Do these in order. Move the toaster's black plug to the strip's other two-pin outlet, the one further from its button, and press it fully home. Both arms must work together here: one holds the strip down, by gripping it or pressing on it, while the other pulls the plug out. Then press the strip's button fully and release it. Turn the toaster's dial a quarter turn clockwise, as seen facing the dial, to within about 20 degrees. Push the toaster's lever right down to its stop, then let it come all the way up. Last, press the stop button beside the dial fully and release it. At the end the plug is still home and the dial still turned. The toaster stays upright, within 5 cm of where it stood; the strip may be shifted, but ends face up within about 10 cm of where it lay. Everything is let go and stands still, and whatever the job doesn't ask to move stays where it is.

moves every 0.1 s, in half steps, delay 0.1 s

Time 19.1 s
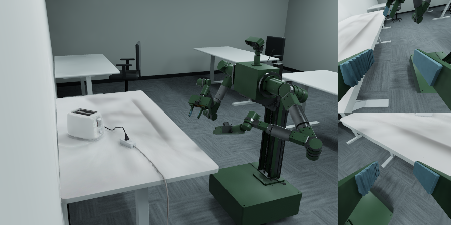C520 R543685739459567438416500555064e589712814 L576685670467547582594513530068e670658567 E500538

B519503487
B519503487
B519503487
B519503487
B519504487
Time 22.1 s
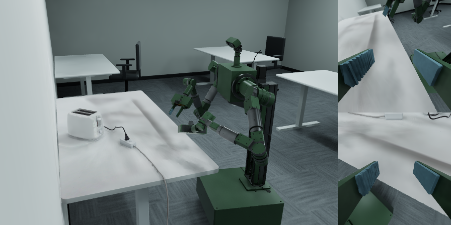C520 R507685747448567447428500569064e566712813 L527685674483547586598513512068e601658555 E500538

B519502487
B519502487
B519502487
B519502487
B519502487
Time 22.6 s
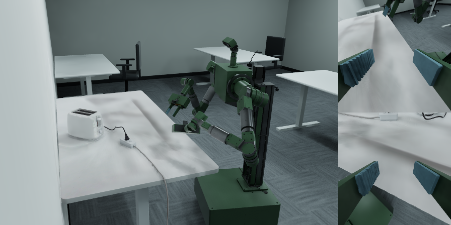C520 R501685749447567448430500572064e562712813 L519685675486547587599513509068e589658555 E500538

B519502487
B519502487
B519502487
B519502487
B519502487
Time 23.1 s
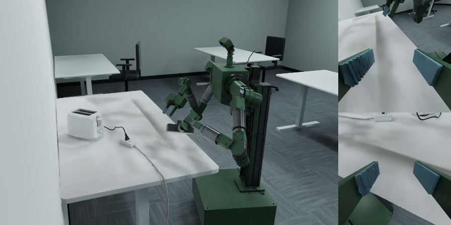C520 R495685752445567450432500574064e558712813 L511685677488547587599513506068e577658554 E500538

B519502487
B519502487
B519502487
B519502487
B514501491
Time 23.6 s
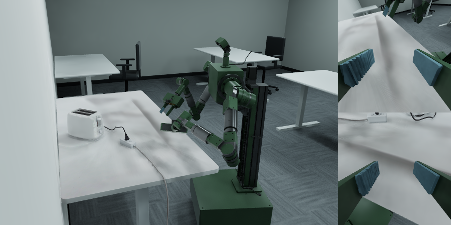C520 R490685754444567452435500576064e555712814 L503685679491547588599513503068e566658554 E500538

B509501494
hold
hold
hold
hold
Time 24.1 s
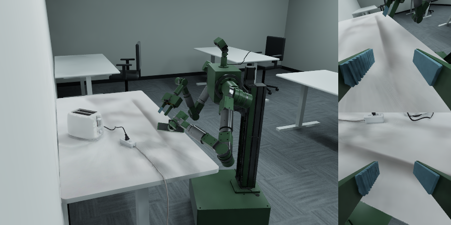C520 R487685755443567453436500577064e552712813 L499685680492547588599513502068e561657554 E500538

hold
R485500479498498498500 L486500491498492498500
R472500459 L473504485498486496500
R460494432496498496500 L459504478496480496500
R451492414494496494500 L449504476494474494500
R442490400492494494500 L435504470494468494500
R438492390492494494500 L427506465494464492500
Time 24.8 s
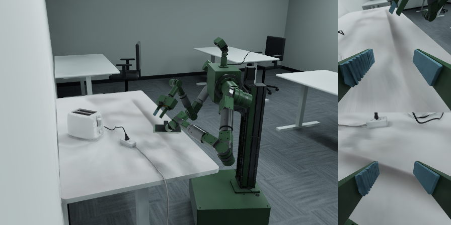C520 R477686740447568449434505575064e547708805 L489686676479551584598509519068e560655554 E500538

R436492386492496494500 L427506465492464492500
R436490386492496494500 L429506467492464492500
R438488386492494494500e447452460 L431504469494466494500
R440490388492494494500e441448468 L435504472494468494500e483532521
R442490400494496496500 L441502474494472494500e481532523
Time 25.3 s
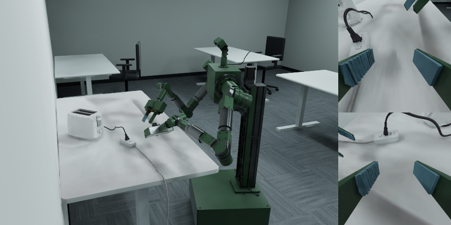C520 R462685713453567443432514572064e537698791 L472688667459558571588503548068e558656555 E500538

R447490408494496496500 L447500476494474494500
R455490420494496496500e455450480 L455500478496478494500
R460490431494498496500e452452490 L461500483498482496500
R470494451 L472500487498486498500
R481496465498498500500 L482500491498492498500
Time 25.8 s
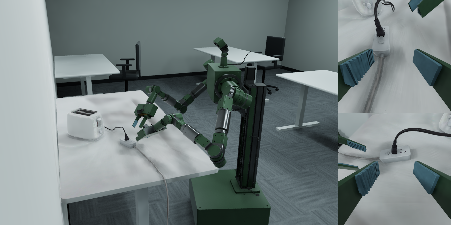C520 R447683689458566438431521569064e524685784 L458689661448563557574501567068e553662560 E500538

R487496470 L482500493498492498500
R485496471498498498500e474474501 L482498493498492498500
R493496484e478482507 L490498498
R496498498
hold
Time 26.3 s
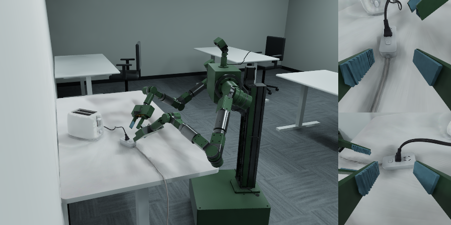C520 R444682683460565436430523567064e520679782 L454689659445565553570501572068e550664562 E500538

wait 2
R486508488500500500493 L486512503
R475518477500502500493 L472524509
R469522473500502500489 L465530515
R469522467500500500490 L463532517
R473522471500500500489 L467530517
